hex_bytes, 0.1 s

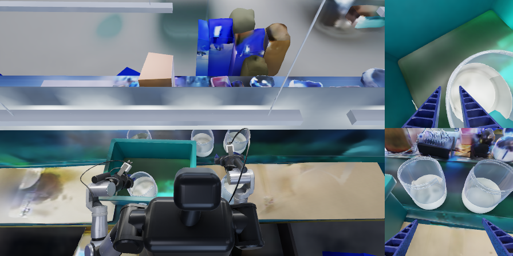R 218 1177 622, -13 57 81, 99 -1 17, 103. L -332 1246 499, 32 76 57, 86 3 -52, 32. Camera 1416, 1 82 57, 100 -2 0

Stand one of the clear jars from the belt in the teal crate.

8008008008008008000007FD8107487F68007FBB14
